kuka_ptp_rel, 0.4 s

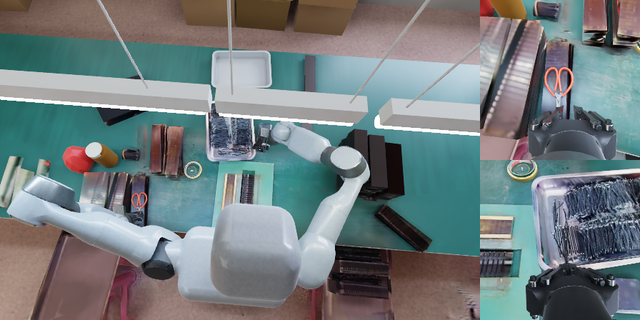R joints 31 62 -100 73 59 -14 -36, 553 -43 69, 6 40 -91, 100 1 7, 4. L joints 88 37 28 -127 -118 -24 -7, 164 477 103, 34 8 -94, 23 -97 0, 21. Camera 32 -9 1386, 32 2 -95, 8 -100 1

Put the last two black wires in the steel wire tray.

R: PTP_REL {A1 -3.59, A2 6.28, A3 6.07, A4 -2.09, A5 0.87, A6 -4.36, A7 1.71}
R: GRIP(0.0)
L: GRIP(22.1)
